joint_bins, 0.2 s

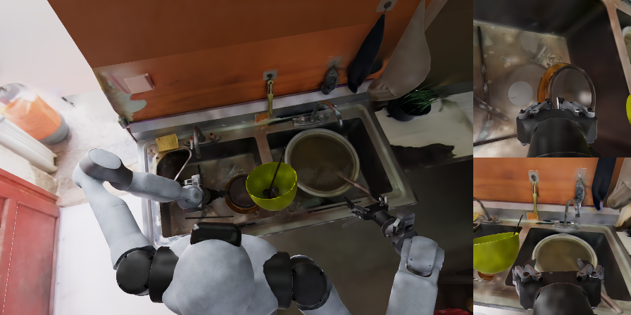R joints -131 51 109 121 50 -35 -54, 297 -462 416, 77 28 -58, 35 -94 2, 90. L joints 153 53 -70 -113 -148 -19 -17, 378 20 113, 33 -48 -81, 4 -86 52, 12. Camera -19 -43 1409, 41 2 -91, 3 -100 -1

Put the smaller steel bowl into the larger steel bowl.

128 128 128 128 128 128 128 255 128 128 128 128 128 128 128 34
